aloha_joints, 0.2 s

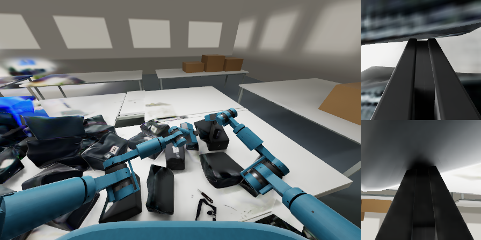R joints 159 -97 53 45 15 -58 20, 830 -233 242, 78 16 -61, -24 97 -5, 0. L joints -137 -113 150 -45 -11 41 21, 710 -117 167, 58 -53 -62, -80 -24 -55, 0. Torso joints 269. Base. Camera 56 2 744, 83 0 -56, 0 -100 0
[-2.397, -1.981, 2.611, -0.792, -0.199, 0.709, 0.361, 0.00, 2.769, -1.685, 0.924, 0.792, 0.256, -1.009, 0.343, 0.00, 0.269, 0.000, 0.000, 0.000]

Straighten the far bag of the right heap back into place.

[-2.397, -1.981, 2.611, -0.792, -0.199, 0.709, 0.361, 0.00, 2.772, -1.665, 0.928, 0.819, 0.280, -1.038, 0.307, 0.00, 0.269, 0.000, 0.000, -0.001]
